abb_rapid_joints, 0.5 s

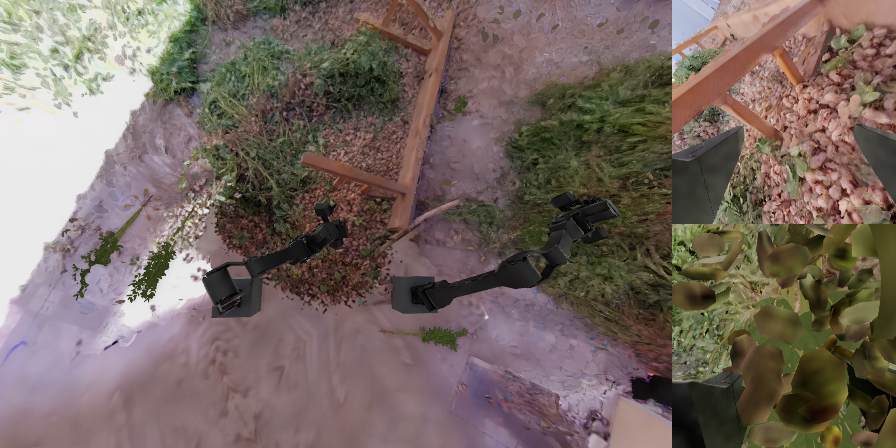R joints -60 126 102 0 11 -4, 293 -930 299, 28 -87 -41, -92 -37 15, 55. L joints -59 112 56 22 -21 35, 308 -34 186, 71 -48 -51, -69 -33 -65, 85. Camera 88 32 1029, 21 -7 -97, -1 -100 7
T_ROB_R: MoveAbsJ [-59.7,126.1,101.6,0.0,11.0,-4.3], vmax, fine, tool0;
T_ROB_R: g_MoveTo 55.4;
T_ROB_L: MoveAbsJ [-59.3,111.7,56.0,22.2,-21.3,35.4], vmax, fine, tool0;
T_ROB_L: g_MoveTo 85.3;

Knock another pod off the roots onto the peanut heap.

T_ROB_R: MoveAbsJ [-64.6,145.0,121.6,0.8,12.1,5.4], vmax, fine, tool0;
T_ROB_R: g_MoveTo 85.6;
T_ROB_L: g_MoveTo 86.0;
